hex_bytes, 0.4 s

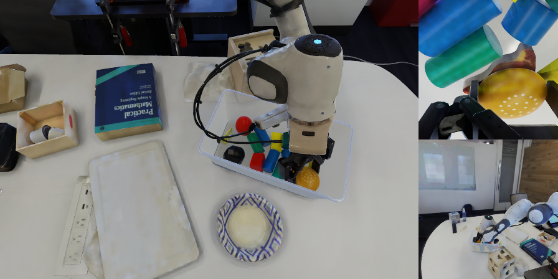R 232 573 181, 18 92 -35, 90 -1 44, 71. Camera 598, -2 89 45, 100 2 0

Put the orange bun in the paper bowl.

74280E4FB800800800A63
